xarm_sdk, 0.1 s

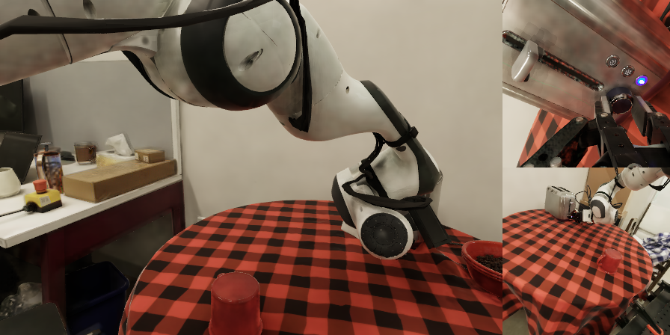R 872 -66 46, 89 27 -37, -13 -62 -78, 27. Camera 129 -316 384, 68 70 -24, 72 -70 1
arm.set_servo_cartesian([871.9, -66.4, 45.9, -115.6, -30.7, -59.2])
arm.set_gripper_position(258)

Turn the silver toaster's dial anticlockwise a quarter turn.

arm.set_servo_cartesian([871.1, -66.7, 46.8, -116.5, -36.1, -57.0])
arm.set_gripper_position(0)
